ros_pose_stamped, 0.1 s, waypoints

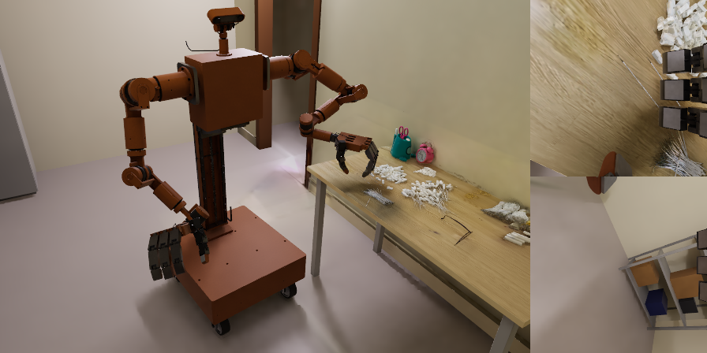R 505 -447 17, 58 15 -80, -16 98 6, 114, tips -129 -30 147, -226 -162 111, -205 -196 107, -176 -221 95. L 390 476 64, -7 -22 -97, 21 95 -23, 69, tips -135 55 132, -161 132 128, -139 161 124, -112 185 113. Base. Camera 1586 -911 987, -71 52 -47, 59 81 0
right_pose: {position: {x: 0.5053, y: -0.4466, z: 0.0165}, orientation: {x: -0.067, y: 0.946, z: 0.056, w: 0.312}}
right_gripper: {position: 0.1140}
right_thumb: {thumb_x: -0.1289, thumb_y: -0.0297, thumb_z: 0.1473}
right_index: {index_x: -0.2260, index_y: -0.1621, index_z: 0.1115}
right_middle: {middle_x: -0.2050, middle_y: -0.1957, middle_z: 0.1071}
right_ring: {ring_x: -0.1764, ring_y: -0.2211, ring_z: 0.0949}
left_pose: {position: {x: 0.3901, y: 0.4761, z: 0.0635}, orientation: {x: -0.109, y: -0.987, z: 0.114, w: 0.023}}
left_gripper: {position: 0.0689}
left_thumb: {thumb_x: -0.1350, thumb_y: 0.0550, thumb_z: 0.1320}
left_index: {index_x: -0.1614, index_y: 0.1319, index_z: 0.1282}
left_middle: {middle_x: -0.1389, middle_y: 0.1611, middle_z: 0.1240}
left_ring: {ring_x: -0.1120, ring_y: 0.1849, ring_z: 0.1132}
base: {forward: 0.0000, left: 0.0000, turn_left: 0.000}

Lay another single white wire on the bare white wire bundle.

right_pose: {position: {x: 0.5051, y: -0.4467, z: 0.0168}, orientation: {x: -0.067, y: 0.945, z: 0.058, w: 0.315}}
right_thumb: {thumb_x: -0.1289, thumb_y: -0.0298, thumb_z: 0.1473}
right_index: {index_x: -0.2255, index_y: -0.1618, index_z: 0.1119}
right_middle: {middle_x: -0.2041, middle_y: -0.1952, middle_z: 0.1079}
right_ring: {ring_x: -0.1763, ring_y: -0.2211, ring_z: 0.0949}
left_pose: {position: {x: 0.3908, y: 0.4756, z: 0.0503}, orientation: {x: -0.110, y: -0.987, z: 0.114, w: 0.030}}
left_gripper: {position: 0.0686}
left_thumb: {thumb_x: -0.1349, thumb_y: 0.0552, thumb_z: 0.1319}
left_index: {index_x: -0.1616, index_y: 0.1321, index_z: 0.1281}
left_middle: {middle_x: -0.1392, middle_y: 0.1613, middle_z: 0.1234}
left_ring: {ring_x: -0.1127, ring_y: 0.1855, ring_z: 0.1124}
base: {forward: 0.0000, left: 0.0000, turn_left: 0.001}
